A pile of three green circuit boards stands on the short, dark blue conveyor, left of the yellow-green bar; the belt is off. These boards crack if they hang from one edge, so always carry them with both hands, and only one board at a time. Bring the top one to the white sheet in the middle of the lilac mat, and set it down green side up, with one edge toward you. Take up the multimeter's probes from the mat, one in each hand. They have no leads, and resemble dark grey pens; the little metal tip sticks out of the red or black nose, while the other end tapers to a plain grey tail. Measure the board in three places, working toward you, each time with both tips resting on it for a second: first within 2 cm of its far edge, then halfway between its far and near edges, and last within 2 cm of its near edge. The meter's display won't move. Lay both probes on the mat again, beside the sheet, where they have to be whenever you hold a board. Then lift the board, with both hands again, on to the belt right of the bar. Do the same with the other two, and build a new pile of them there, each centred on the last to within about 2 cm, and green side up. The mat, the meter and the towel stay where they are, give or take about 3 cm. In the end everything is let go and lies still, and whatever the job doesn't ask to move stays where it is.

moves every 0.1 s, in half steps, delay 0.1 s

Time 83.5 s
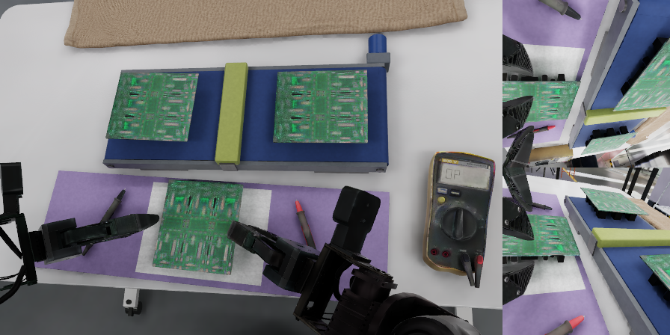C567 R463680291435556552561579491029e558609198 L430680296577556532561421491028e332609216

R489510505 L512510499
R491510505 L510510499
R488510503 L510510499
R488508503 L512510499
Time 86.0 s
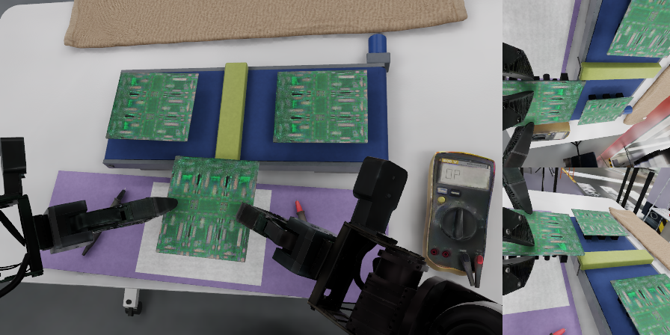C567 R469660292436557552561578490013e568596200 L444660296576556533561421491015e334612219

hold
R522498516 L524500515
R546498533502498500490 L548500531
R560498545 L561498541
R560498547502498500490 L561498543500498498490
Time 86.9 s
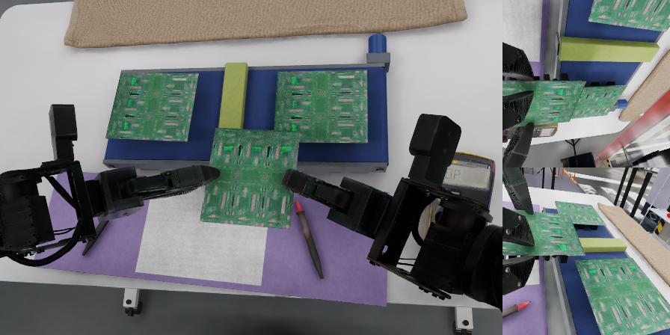C567 R486661304434556551561579492013e571591206 L461661308576556533561421492015e350623231

R553496558 L552496552
R551496560502498500490 L551496554500496500490
R547496561 L547498557e557512542
R546496563 L545498557
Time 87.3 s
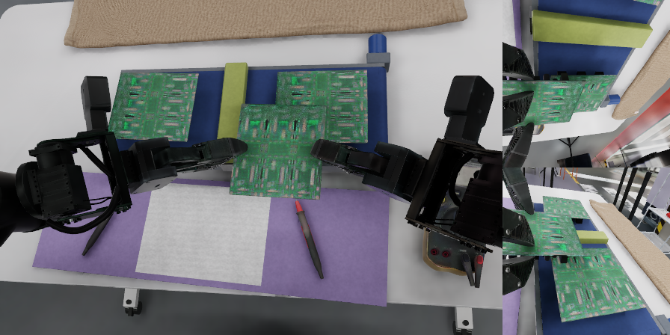C567 R497661314433556549561579493013e570593212 L471660317575556534562422493015e360626240

R542496566 L541498562
R542494568502498500490 L541496562502496500490
R540494566 L539496560
R533494559 L533498555
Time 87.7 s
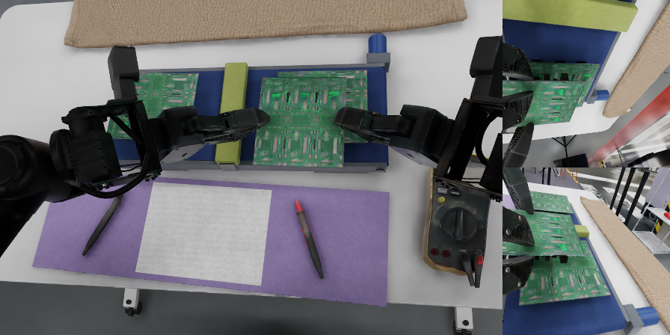C567 R505661326433556548562579494013e567596221 L480661329575556535562422494015e370627248

R523496546 L523498542
R518502536 L518506532
R515510528 L515512526
R513512523 L512514521
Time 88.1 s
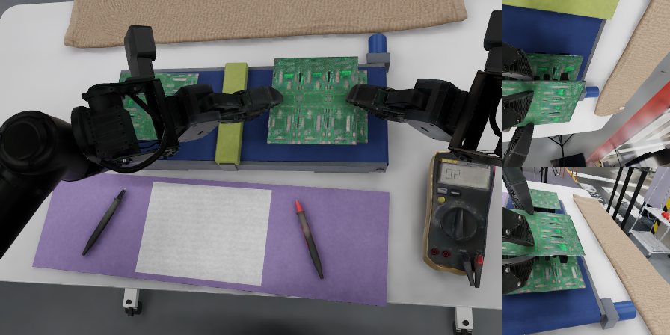C567 R510661334433556548562579494013e564598228 L484661336575556536562421494015e376625254

R510510519 L510512517
R510508517 L510510515500498500490e498488518
R508504513 L507506511e494488517
R503506508 L503508506
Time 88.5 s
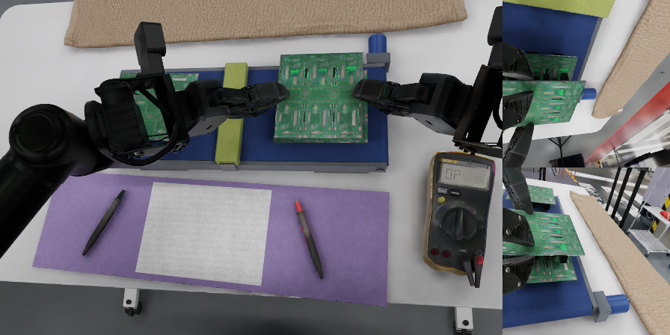C567 R512664337433556549562579494013e562599232 L486663339575556536561421495015e378623257

R500510504 L500512502
R498514502 L498516500
R498512502 L500514500
R500506502500498500514 L500508500500500500514
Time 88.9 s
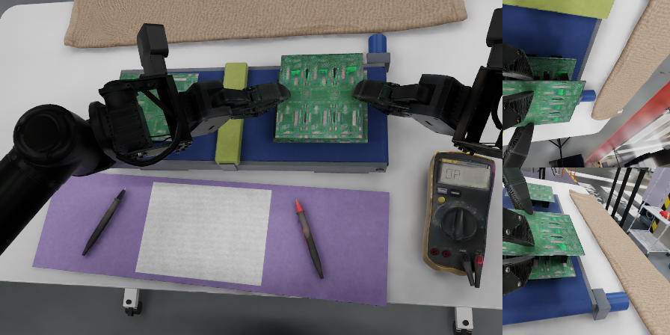C567 R512666337433556549562579494013e562599232 L486665339575556536562421494015e377623258

R500502502500498500514 L500504500500500498512e495496505
R500500504500500500511 L500500500498500498509
R502502502498502500505
R504504500 L500496504
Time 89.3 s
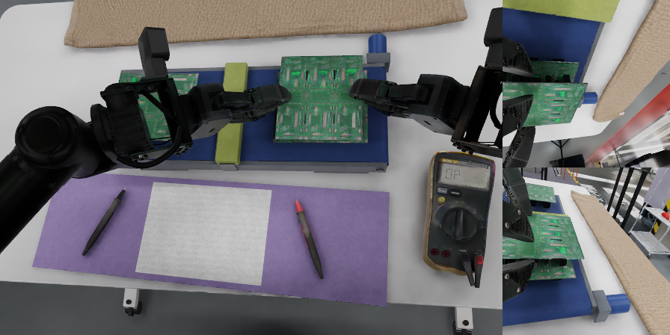C567 R511666337432556548561579495024e561600233 L486667339575556536562421495025e377622258

R504502500 L502498504
hold
hold
hold
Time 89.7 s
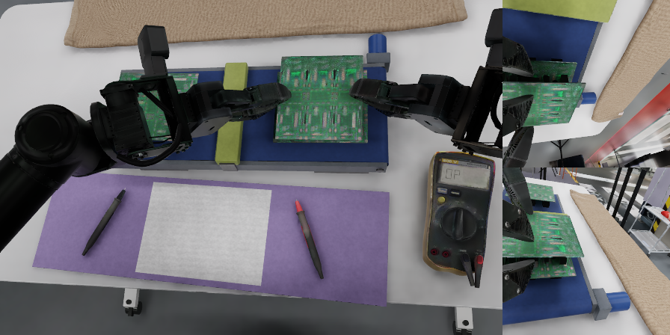C567 R512666337432556548561579494025e561600233 L486666340575556536562421495025e377622259

hold
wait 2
R522482499 L476482501
R542464497 L454464503
R540454501 L439456509
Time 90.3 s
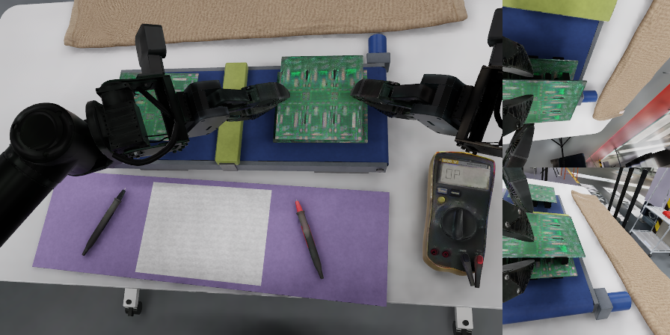C567 R513664336432556547561579494025e562599233 L484664339575556535561421495025e375622259

R519454504 L440458505
R494458501 L438462505
R486462502 L434466506
R468476502 L430482508
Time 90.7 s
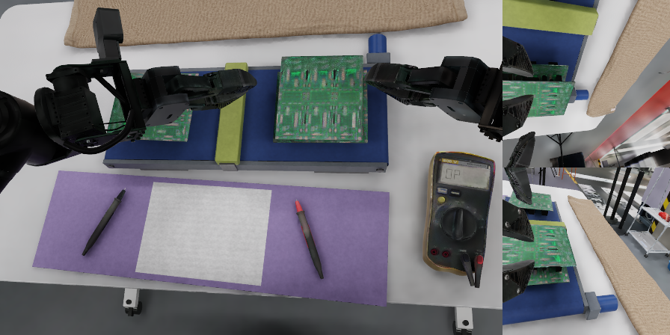C567 R516655337433556548561579494025e564595232 L472655340575556535561421495025e366619258

R452492502 L427494509
R438500501500500500505 L424500507500500502505
R434502502500500502505 L425500509502500502505
R434502500500500502505 L427502509502500500505
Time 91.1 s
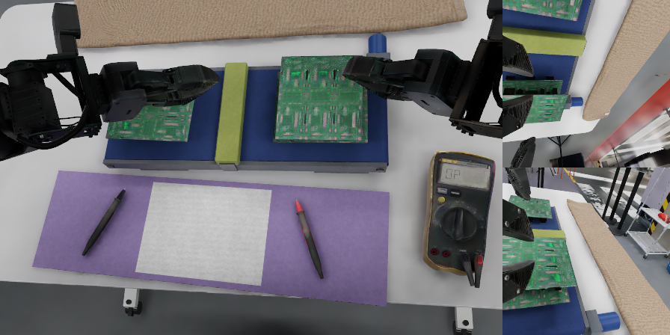C567 R507653338433556549562578494027e564597232 L458653342575556536561421494027e357616256

R437502499 L426504507
R436500500 L423506509
R436502501e476534503 L423504509498500502500
R434502500e472536503 L423504509e475484493
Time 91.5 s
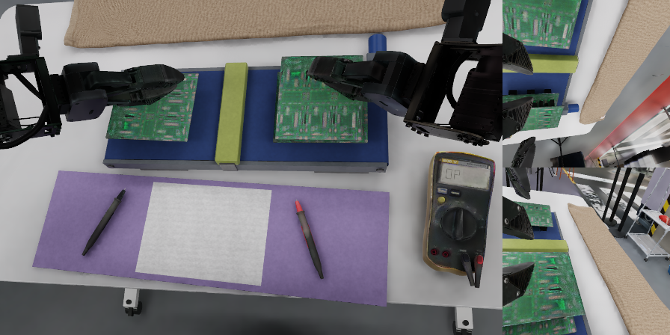C567 R496653339434556549562578493030e561601232 L444653343576555535561421494030e349612254

R434500502 L423500511e477484495
R436500503500502502500 L425500511500500500500
R434500502 L423506509
R431502498500500502505 L423502513500500502505
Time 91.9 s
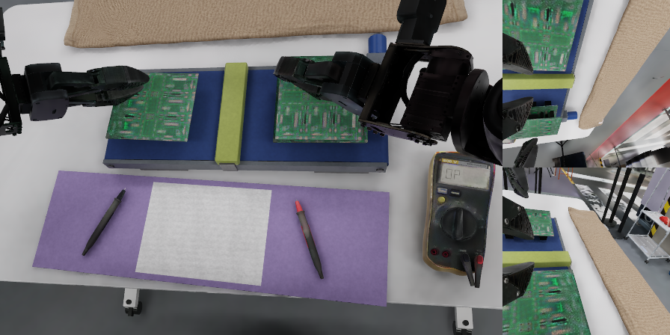C567 R484653341434556550562578493030e555607234 L430654344576555534561421493031e344608253

R434502500500500500505 L423500513500500502505
R436502500500500500505 L423500513500500502505
R434500500 L423500513
R434506502 L425504511
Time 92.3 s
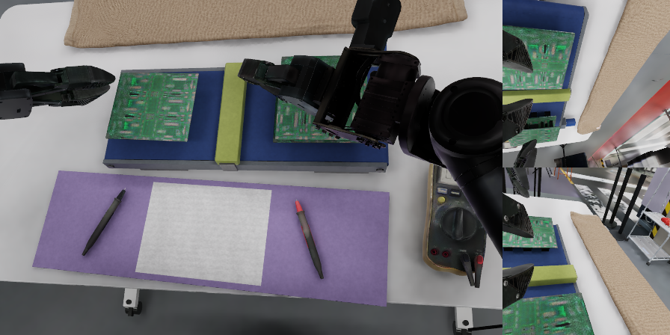C567 R471654341435556551562578492035e550612235 L416654346576555533561421493035e340603254

R432510502 L427508511
R442522503 L451524508
R456530501 L472532503
R468534500 L488534497
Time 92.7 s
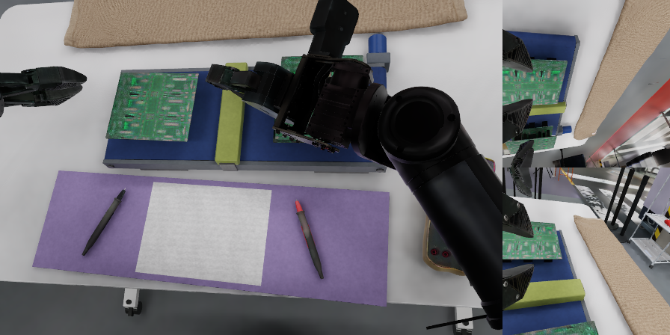C567 R460657342434556551562579493036e544616238 L404657348576556534561421493036e338600255

R480520498 L494520499
R484516498 L496518500
R486518500 L496518500
R484520498 L496518500
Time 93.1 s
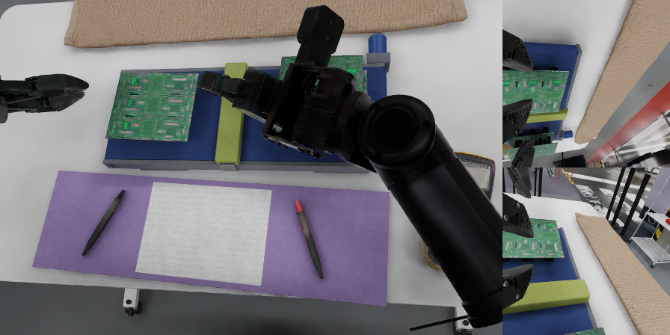C567 R456661343434556551562579493036e541618239 L403661348576556534561421493036e338600255

R486516498 L498514500
R488514499 L498514500
R488514499 L496512500
R488514499 L496512498
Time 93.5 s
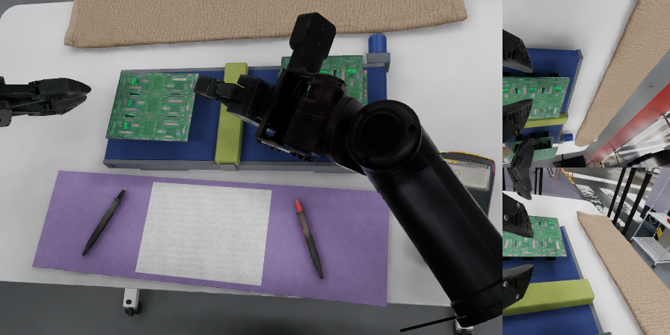C567 R453664343434556551561579493036e539619239 L402664348576556534561421493036e339601255

R488512499 L498512500
R492508499 L500508500
R498504498 L500504498
hold
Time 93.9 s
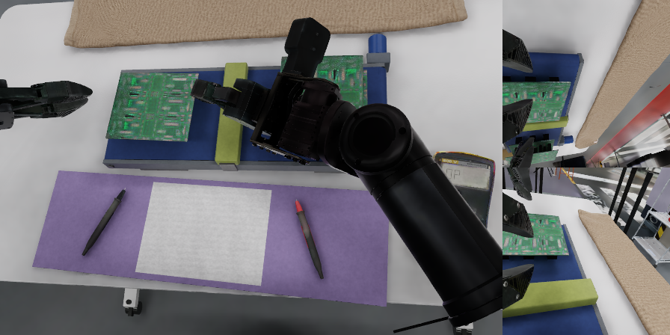C567 R452666343434556550561579493036e537619239 L402666348576556534561421493036e340601255

hold
R482514500500502500492 L516514498500502500491
R470522502500502500492 L528524497500502500491
R461526494498500502493 L536526494500502500493
R475520497 L521520493
